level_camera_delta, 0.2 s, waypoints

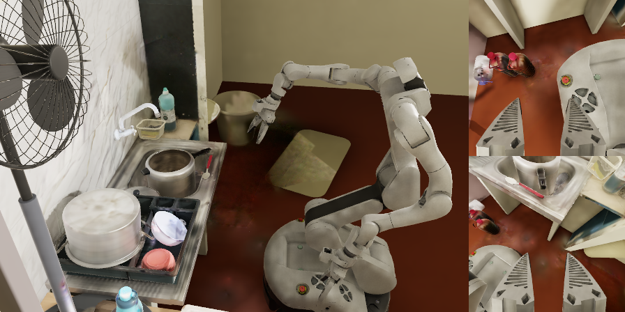R 105 1154 1873, -42 90 -10, -40 -9 91, 93. L 391 1540 1190, -38 92 -6, 26 17 95, 119. Base. Camera 1206, 0 56 83, 100 0 0

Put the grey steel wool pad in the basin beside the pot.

R505442559507479483502 L499500500500500500499 B500500500
